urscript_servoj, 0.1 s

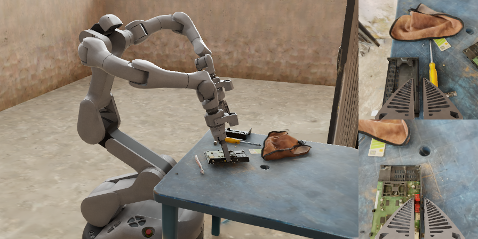R joints 9 -29 -92 -70 114 -58 -32, 624 -78 49, 28 14 -95, 43 -90 0, 21. L joints -51 64 145 -117 -131 21 40, 549 269 110, 44 -2 -90, -6 -100 -1, 20. Camera 956 -1671 824, -32 88 -34, 94 34 0
servoj([0.1591, -0.4986, -1.6032, -1.2233, 1.9817, -1.0072, -0.5507]) # right
rq_move(210) # right
servoj([-0.8832, 1.1110, 2.5288, -2.0354, -2.2921, 0.3594, 0.6904]) # left
rq_move(212) # left

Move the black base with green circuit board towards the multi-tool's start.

servoj([0.1447, -0.4882, -1.6104, -1.2139, 1.9623, -0.9927, -0.5378]) # right
rq_move(255) # right
rq_move(211) # left
